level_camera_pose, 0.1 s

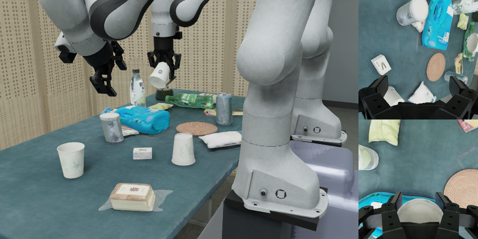R -57 230 1318, 2 99 14, 92 4 -38, 47. L -173 181 938, 27 73 63, 23 -68 69, 85. Camera 428, 0 30 95, 100 0 0
R486557580502599514592504462047 L457545484527573563523432569085

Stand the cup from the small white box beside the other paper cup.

R488554570496600501593505463047 L466541490532560573521420557085
